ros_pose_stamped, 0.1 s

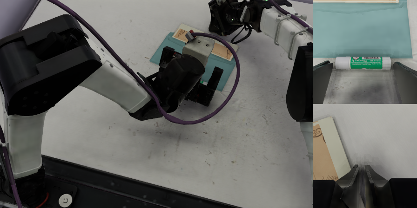R 580 0 26, 46 64 -62, 83 -56 4, 4. L 374 22 32, 88 -20 -43, -23 -97 -1, 90. Camera -120 -10 702, 50 13 -86, 26 -97 0
right_pose: {position: {x: 0.5804, y: -0.0003, z: 0.0259}, orientation: {x: -0.791, y: -0.427, z: -0.394, w: 0.190}}
right_gripper: {position: 0.0044}
left_pose: {position: {x: 0.3739, y: 0.0221, z: 0.0318}, orientation: {x: 0.840, y: -0.100, z: 0.530, w: 0.057}}
left_gripper: {position: 0.0903}

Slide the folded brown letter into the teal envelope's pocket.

right_pose: {position: {x: 0.5839, y: -0.0011, z: 0.0198}, orientation: {x: -0.791, y: -0.423, z: -0.403, w: 0.184}}
right_gripper: {position: 0.0052}
left_pose: {position: {x: 0.3792, y: 0.0191, z: 0.0271}, orientation: {x: 0.831, y: -0.095, z: 0.543, w: 0.066}}
left_gripper: {position: 0.0904}
